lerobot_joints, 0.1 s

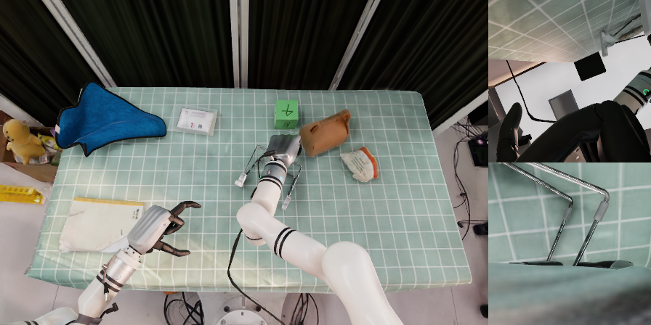R joints 87 -122 37 -37 9 66 -86, 551 -103 42, 9 -1 -100, 99 -6 9, 9, tips -14 101 113, -30 111 136, -35 81 90, -47 85 70, -64 83 60. L joints -24 -86 2 -90 94 71 -12, 324 130 118, -12 -96 -25, 90 -21 38, 104, tips 42 64 139, 53 159 136, 46 80 79, 61 79 68, 78 78 56. Camera 210 7 847, 38 0 -93, 3 -100 1
{"right_j1.pos": 86.6, "right_j2.pos": -121.8, "right_j3.pos": 36.7, "right_j4.pos": -36.9, "right_j5.pos": 9.4, "right_j6.pos": 66.2, "right_j7.pos": -86.1, "right_grip.pos": 9, "right_thumb_x.pos": -13.6, "right_thumb_y.pos": 100.7, "right_thumb_z.pos": 113.4, "right_index_x.pos": -29.5, "right_index_y.pos": 111.2, "right_index_z.pos": 135.8, "right_middle_x.pos": -34.5, "right_middle_y.pos": 81.0, "right_middle_z.pos": 90.1, "right_ring_x.pos": -47.2, "right_ring_y.pos": 85.4, "right_ring_z.pos": 69.6, "right_little_x.pos": -63.9, "right_little_y.pos": 82.5, "right_little_z.pos": 59.9, "left_j1.pos": -23.9, "left_j2.pos": -85.7, "left_j3.pos": 1.6, "left_j4.pos": -90.3, "left_j5.pos": 94.1, "left_j6.pos": 71.2, "left_j7.pos": -12.5, "left_grip.pos": 100, "left_thumb_x.pos": 42.2, "left_thumb_y.pos": 64.1, "left_thumb_z.pos": 139.0, "left_index_x.pos": 52.7, "left_index_y.pos": 159.5, "left_index_z.pos": 136.0, "left_middle_x.pos": 46.0, "left_middle_y.pos": 80.1, "left_middle_z.pos": 79.2, "left_ring_x.pos": 60.9, "left_ring_y.pos": 79.1, "left_ring_z.pos": 67.8, "left_little_x.pos": 78.0, "left_little_y.pos": 78.3, "left_little_z.pos": 56.2}

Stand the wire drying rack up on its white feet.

{"right_j1.pos": 86.5, "right_j2.pos": -121.5, "right_j3.pos": 36.6, "right_j4.pos": -37.4, "right_j5.pos": 9.2, "right_j6.pos": 66.1, "right_j7.pos": -86.1, "right_grip.pos": 0, "right_thumb_x.pos": -11.8, "right_thumb_y.pos": 102.3, "right_thumb_z.pos": 108.1, "right_index_x.pos": -28.8, "right_index_y.pos": 106.6, "right_index_z.pos": 132.9, "right_middle_x.pos": -34.5, "right_middle_y.pos": 81.0, "right_middle_z.pos": 90.1, "right_ring_x.pos": -47.2, "right_ring_y.pos": 85.4, "right_ring_z.pos": 69.6, "right_little_x.pos": -63.9, "right_little_y.pos": 82.5, "right_little_z.pos": 59.9, "left_j1.pos": -23.9, "left_j2.pos": -85.7, "left_j3.pos": 1.6, "left_j4.pos": -90.3, "left_j5.pos": 94.1, "left_j6.pos": 71.2, "left_j7.pos": -12.5, "left_grip.pos": 99, "left_thumb_x.pos": 42.2, "left_thumb_y.pos": 64.1, "left_thumb_z.pos": 139.0, "left_index_x.pos": 52.7, "left_index_y.pos": 159.5, "left_index_z.pos": 136.0, "left_middle_x.pos": 46.0, "left_middle_y.pos": 80.1, "left_middle_z.pos": 79.2, "left_ring_x.pos": 60.9, "left_ring_y.pos": 79.1, "left_ring_z.pos": 67.8, "left_little_x.pos": 78.0, "left_little_y.pos": 78.3, "left_little_z.pos": 56.2}
